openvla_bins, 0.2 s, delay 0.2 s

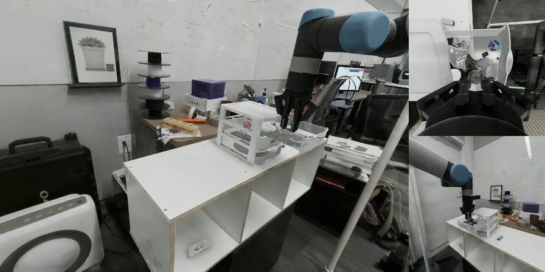R 262 -34 612, -8 92 38, 61 35 -71, 22. Camera 653, 8 -92 -39

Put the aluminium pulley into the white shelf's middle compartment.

153 103 135 133 125 139 1
